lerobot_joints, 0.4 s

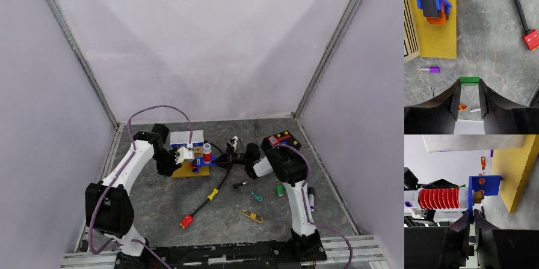R joints 17 134 60 69 -60 87, 390 -11 89, 21 98 -2, -2 -1 -100, 6. L joints -14 95 84 -69 21 68, 310 195 158, 6 -39 -92, -99 -10 -2, 31. Camera -123 67 893, 65 -2 -76, -5 -100 -2
{"right_j1.pos": 17.3, "right_j2.pos": 134.3, "right_j3.pos": 60.2, "right_j4.pos": 69.2, "right_j5.pos": -60.2, "right_j6.pos": 86.6, "right_grip.pos": 7, "left_j1.pos": -14.4, "left_j2.pos": 95.1, "left_j3.pos": 83.7, "left_j4.pos": -69.3, "left_j5.pos": 20.9, "left_j6.pos": 68.1, "left_grip.pos": 36}

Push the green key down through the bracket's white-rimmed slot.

{"right_j1.pos": 19.0, "right_j2.pos": 134.1, "right_j3.pos": 60.8, "right_j4.pos": 67.5, "right_j5.pos": -58.4, "right_j6.pos": 85.6, "right_grip.pos": 0, "left_j1.pos": -11.9, "left_j2.pos": 102.3, "left_j3.pos": 87.1, "left_j4.pos": -57.1, "left_j5.pos": 49.6, "left_j6.pos": 67.7, "left_grip.pos": 0}
